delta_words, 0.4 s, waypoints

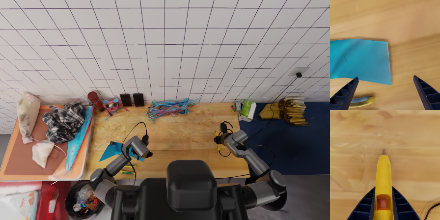R 403 1242 335, -2 95 31, 100 0 5, 24. L -150 1278 229, 0 100 1, 98 0 -19, 88. Camera 1331, 1 91 42, 100 -1 0

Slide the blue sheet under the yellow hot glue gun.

R right 0 tipaway 0 close 24 L right 7 up 2 away 3 ccw 3 open 1
